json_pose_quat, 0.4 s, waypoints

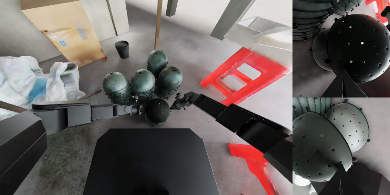R 468 -177 163, -17 66 -73, -26 -74 -62, 0. L 453 37 162, 22 -72 -65, -26 -69 67, 0. Base. Camera 218 22 771, 50 0 -87, 0 -100 0
{"right": {"position": [0.468, -0.177, 0.163], "rotation": [0.346, -0.925, 0.093, 0.127], "gripper": 0.000}, "left": {"position": [0.453, 0.037, 0.162], "rotation": [0.386, 0.906, -0.079, 0.157], "gripper": 0.000}, "base": [0.000, 0.000, 0.000]}

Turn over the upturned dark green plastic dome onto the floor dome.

{"right": {"position": [0.467, -0.171, 0.142], "rotation": [0.340, -0.927, 0.080, 0.135]}, "left": {"position": [0.449, 0.026, 0.146], "rotation": [0.397, 0.901, -0.080, 0.154]}}
